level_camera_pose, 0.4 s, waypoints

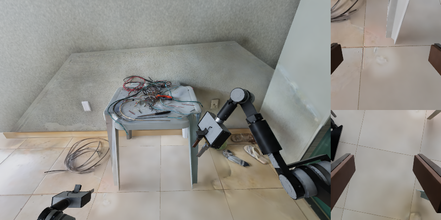R 140 525 508, -46 88 -10, -20 0 98, 51. L -454 848 511, 1 67 74, 100 0 -1, 74. Base. Camera 590, 0 53 85, 100 1 0
R535631377454588490480500598051 L387712378501567574600500499074 B500500500

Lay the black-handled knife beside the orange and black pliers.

R535631377454588490480500598049 B513503500
